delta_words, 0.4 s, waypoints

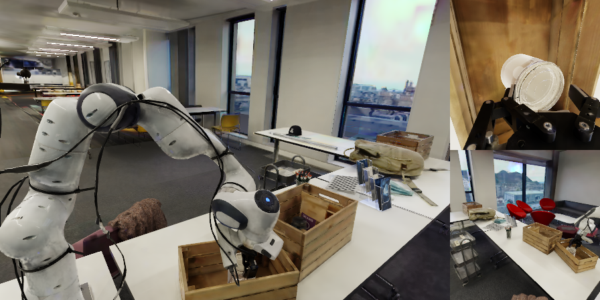R 72 593 739, -12 89 43, -23 -45 86, 88. Camera 705, 1 26 97, 100 -3 0

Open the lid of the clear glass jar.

R left 6 up 7 away 27 tipaway 18 ccw 1 tipleft 5
